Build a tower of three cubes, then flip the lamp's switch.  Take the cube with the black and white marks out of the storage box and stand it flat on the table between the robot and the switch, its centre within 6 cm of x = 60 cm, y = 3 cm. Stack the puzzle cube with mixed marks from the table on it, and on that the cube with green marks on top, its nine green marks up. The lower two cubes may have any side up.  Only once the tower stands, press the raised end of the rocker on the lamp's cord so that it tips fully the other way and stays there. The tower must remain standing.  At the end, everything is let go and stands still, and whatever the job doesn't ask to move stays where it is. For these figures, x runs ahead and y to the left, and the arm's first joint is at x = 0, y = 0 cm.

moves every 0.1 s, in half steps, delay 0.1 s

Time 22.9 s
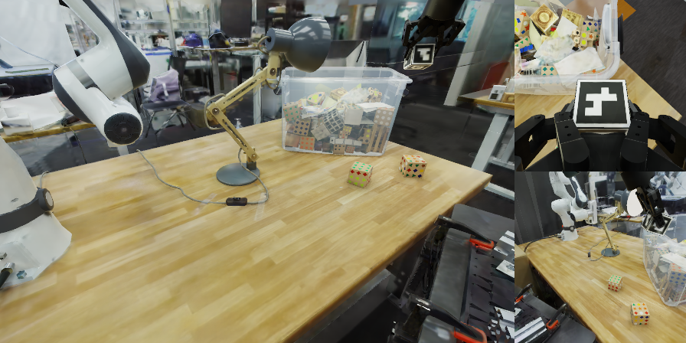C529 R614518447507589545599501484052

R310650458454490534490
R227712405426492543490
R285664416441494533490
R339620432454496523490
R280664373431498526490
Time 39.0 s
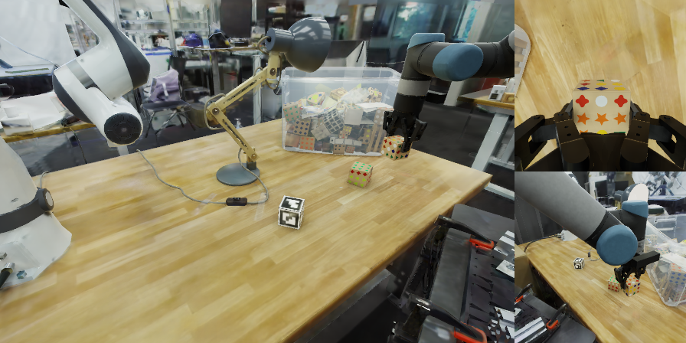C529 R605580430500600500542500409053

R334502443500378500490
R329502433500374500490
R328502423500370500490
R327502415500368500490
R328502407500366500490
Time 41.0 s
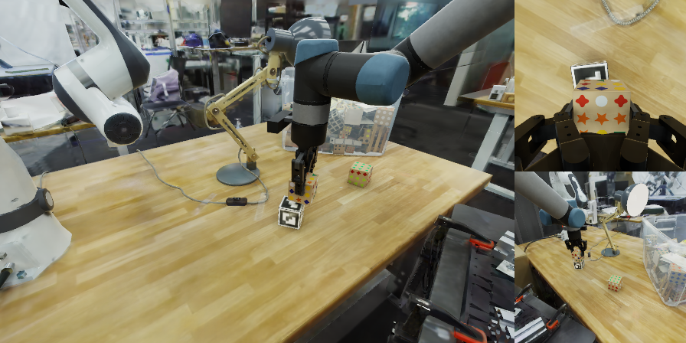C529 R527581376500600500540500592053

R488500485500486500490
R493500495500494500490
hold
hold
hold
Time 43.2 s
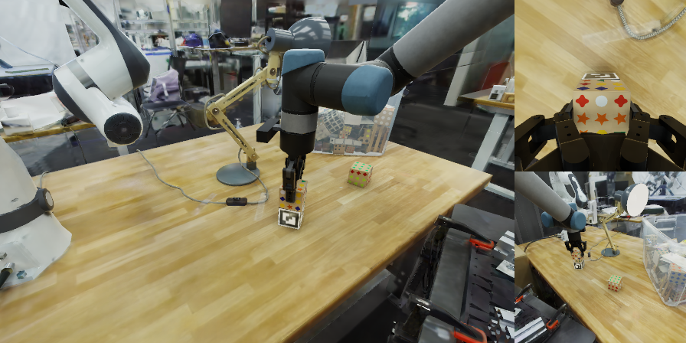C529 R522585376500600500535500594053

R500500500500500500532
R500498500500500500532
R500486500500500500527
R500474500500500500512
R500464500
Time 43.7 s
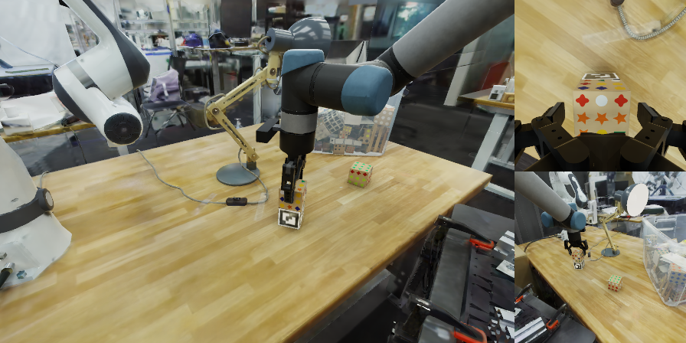C529 R522585376500600500535500594085

R500454500
R500454500
R500452500
R500450500
R500448500
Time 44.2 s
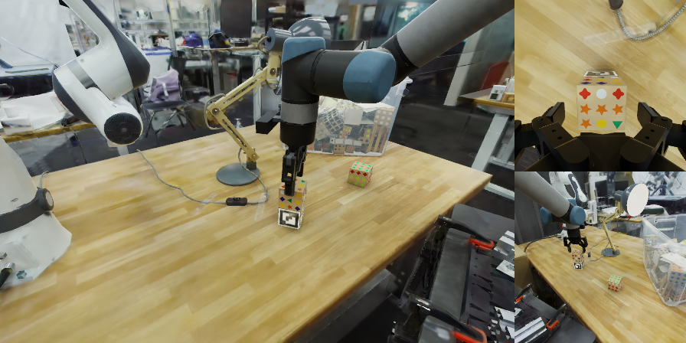C529 R522579376501600499535500594085

R498446500
R498450502
R498458502
R500468500
R500478500
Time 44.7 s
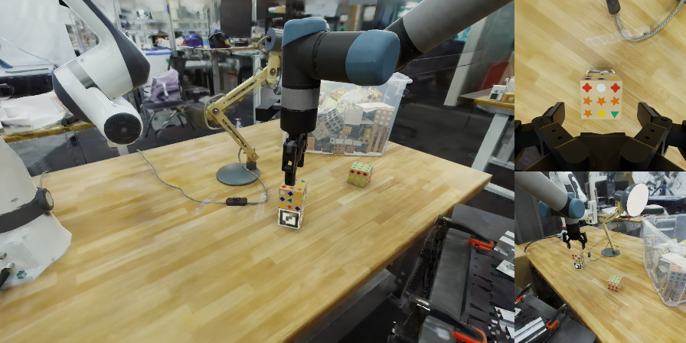C529 R522572376501600499535500594085

R500484500
R500490500
R500492500
R500494500
R500496500
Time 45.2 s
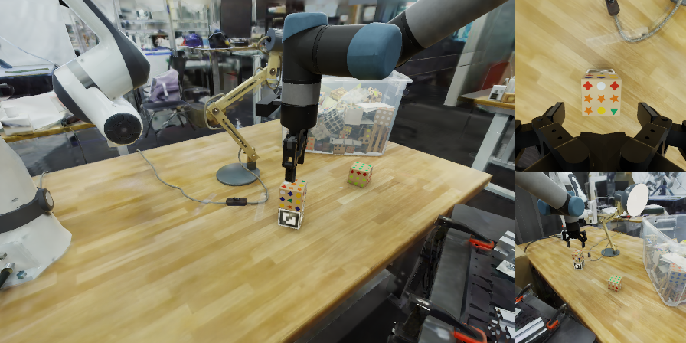C529 R522571376500600500535500594085

hold
hold
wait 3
R512508517
R548522563500506500500
R603544623500514500500
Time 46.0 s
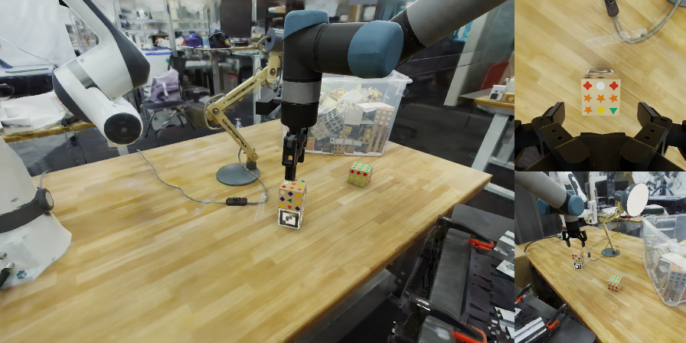C529 R522570377500600500535500594085

R670568681500522500500
R653562657500518500500
R700574678500522500500
R654558629500518498500
R696568642498522498500
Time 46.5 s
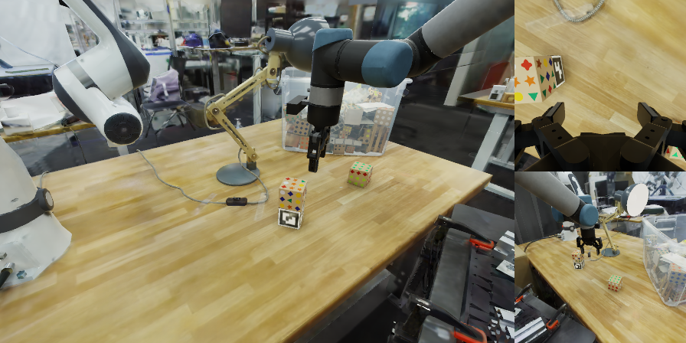C529 R545579401500600500544500590085

R722574639498524498500
R684560609498518500500
R687560597500518500500
R651548571500514500500
R610536546500510500500
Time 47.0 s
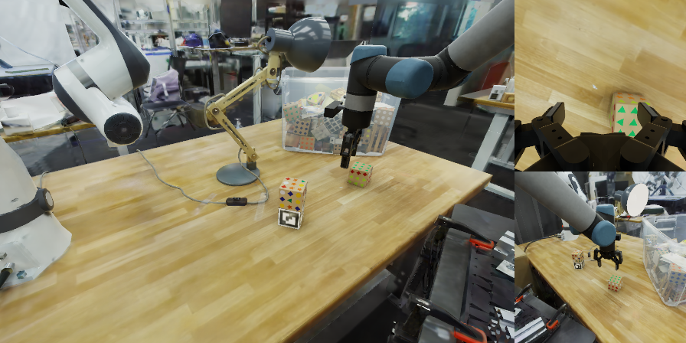C529 R572587419500600500553500585085

R572524528498506500500
R540516513
R521512506
R510508501
R506508499
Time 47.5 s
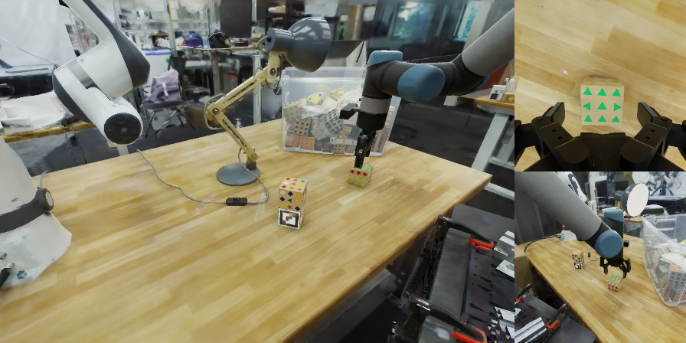C529 R581589423500600500555500583085

R504506498
R502506498
hold
hold
hold
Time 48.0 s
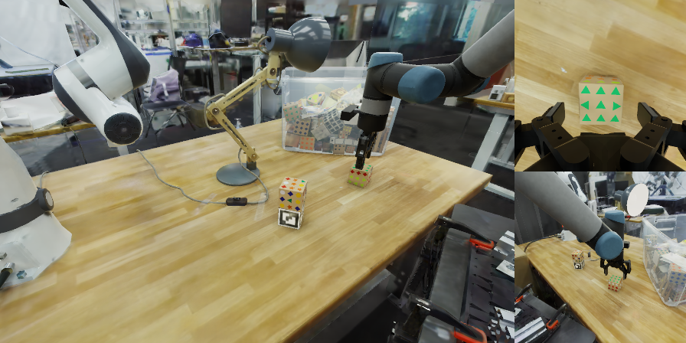C529 R581590423500600499555501583085

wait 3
R498510500502500500491
R500522500502502500491
R500532500502502500491
R500536500
R500538498
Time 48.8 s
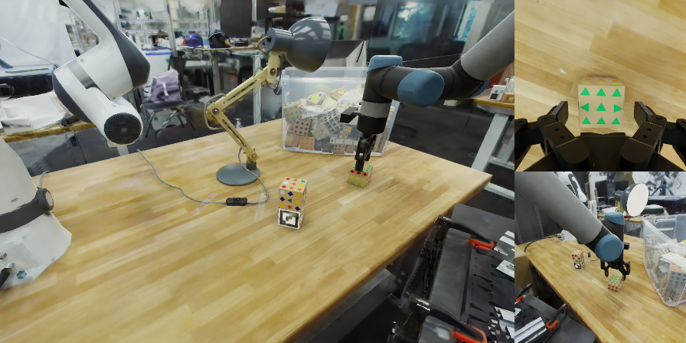C529 R581593423500600500556500583076

R500536498
R500530498
R500526500
R500518500
R500514500
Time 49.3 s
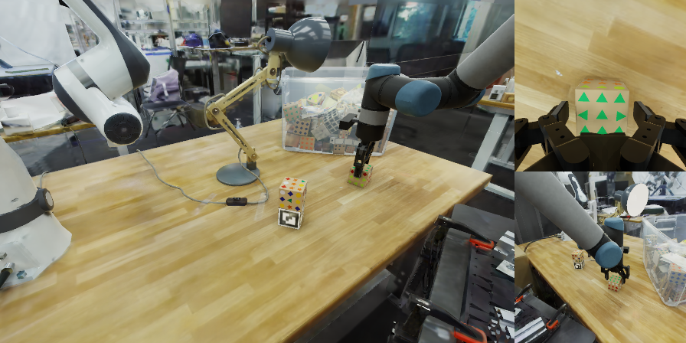C529 R581597422500600500556500583076

R500508500
R500506500
R500504500500500498460
R500504500500500498460
R500504500500500498460
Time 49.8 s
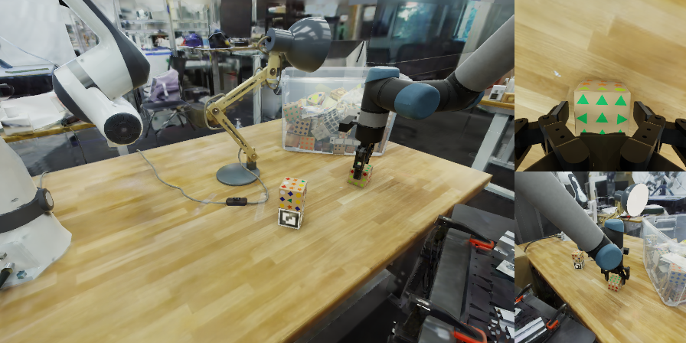C529 R581599422500600500556500583076

R500502500
R500500502500500500460
R500498502500500500460
R500498502500500500460
R500500502500500500460
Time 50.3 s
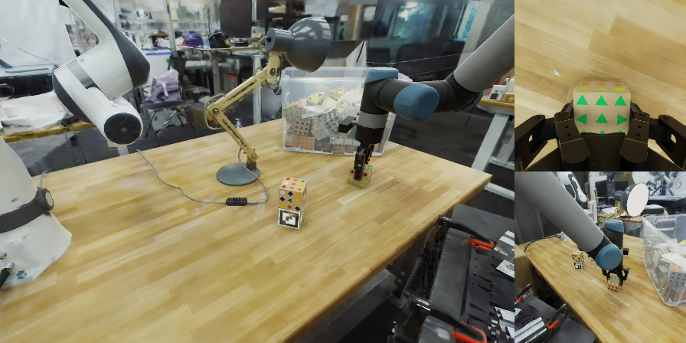C529 R581599422501600500556500583052

R500488502
R500476500
R500464500
R500454502
R500456502
R500464502
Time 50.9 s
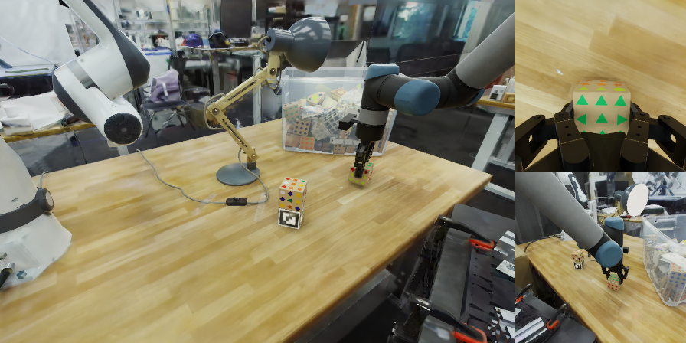C529 R581596422501600499556500583052

R500470502
R500478502
R500484502
R500488504
R500490504
